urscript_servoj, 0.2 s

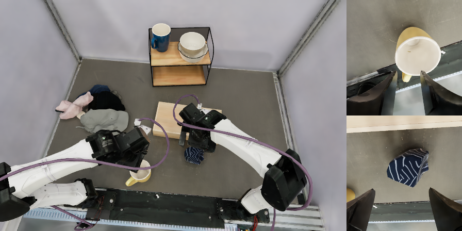R joints 44 90 71 -59 10 51, 219 -98 121, 24 2 -97, -14 -99 -5, 86. L joints -56 67 58 -64 -7 -35, 119 131 150, 25 -17 -95, -35 -93 7, 38. Camera -83 -14 921, 48 1 -88, 7 -100 2
servoj([0.7715, 1.5791, 1.2377, -1.0264, 0.1697, 0.8973]) # right
rq_move(3) # right
servoj([-0.9839, 1.1695, 1.0081, -1.1215, -0.1286, -0.6143]) # left
rq_move(145) # left

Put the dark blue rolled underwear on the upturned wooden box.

servoj([0.7786, 1.5918, 1.2688, -1.0967, 0.2466, 0.9581]) # right
rq_move(1) # right
servoj([-0.9854, 1.1703, 1.0318, -1.1826, -0.2172, -0.6767]) # left
rq_move(143) # left
